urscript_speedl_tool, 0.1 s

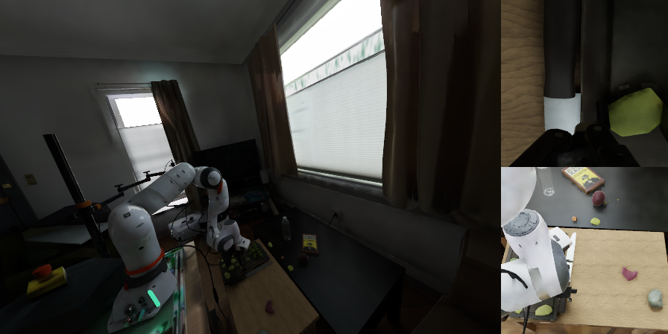R -201 827 752, 5 100 1, -41 1 91, 36. Camera 885, -4 22 97, 98 18 0

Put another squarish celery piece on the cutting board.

speedl(in_tool([0.000, 0.000, 0.000, 0.00, 0.00, 0.00]), a=5)
rq_move(109)
